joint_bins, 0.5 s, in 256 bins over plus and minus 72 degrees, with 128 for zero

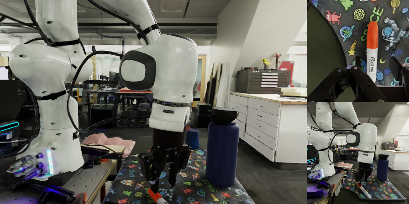R joints -17 2 -6 -157 8 153 23, 343 -137 66, -7 9 -99, 80 60 0, 50. Camera 343 -540 318, -7 99 -12, 100 7 2

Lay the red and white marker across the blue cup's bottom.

127 129 129 128 128 128 128 145
